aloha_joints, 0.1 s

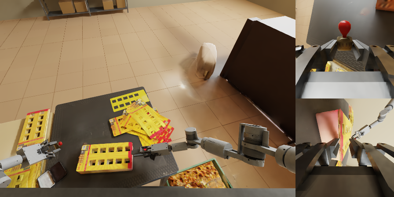R joints 133 -93 -155 -21 -22 -52 -39, 410 76 86, -5 96 -26, -2 26 97, 25. L joints 116 74 -82 -92 -5 24 25, 450 570 84, 60 -13 -79, -72 -52 -46, 37. Torso joints 85. Base. Camera 106 -1 941, 66 0 -76, 0 -100 0
[2.023, 1.290, -1.439, -1.598, -0.088, 0.416, 0.445, 0.50, 2.327, -1.617, -2.709, -0.375, -0.385, -0.910, -0.687, 0.34, 0.085, 0.000, 0.000, 0.000]

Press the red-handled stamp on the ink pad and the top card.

[2.085, 1.353, -1.482, -1.505, -0.063, 0.129, 0.494, 0.00, 2.327, -1.617, -2.709, -0.375, -0.385, -0.910, -0.687, 0.35, 0.085, 0.000, 0.000, 0.000]
